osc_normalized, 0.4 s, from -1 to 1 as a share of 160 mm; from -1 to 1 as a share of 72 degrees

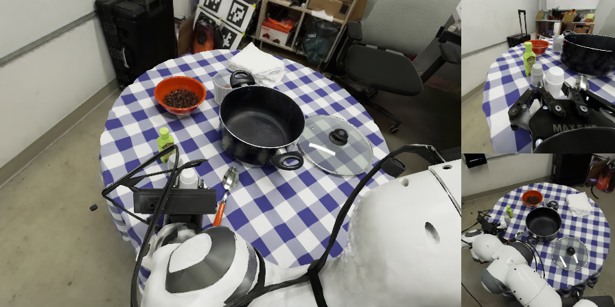R 677 328 54, 62 -68 -38, -73 -68 1, 43. Camera 456 516 573, 32 -50 -80, -75 -65 11

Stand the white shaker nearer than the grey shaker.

[0.000, -0.001, 0.002, 0.000, 0.000, 0.000, 0.94]
